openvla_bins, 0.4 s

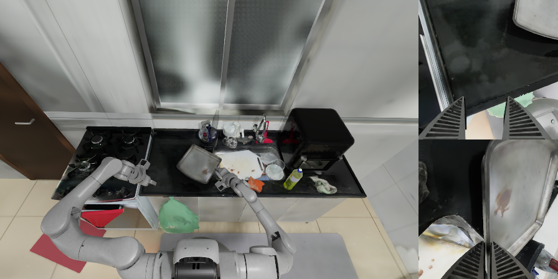R 53 213 1383, -39 -19 90, -57 -72 -40, 8. L -375 269 1205, 7 38 92, 94 28 -19, 64. Camera 1268, 3 -63 -77

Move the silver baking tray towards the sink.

98 128 129 130 133 136 0 128 128 128 128 128 128 139
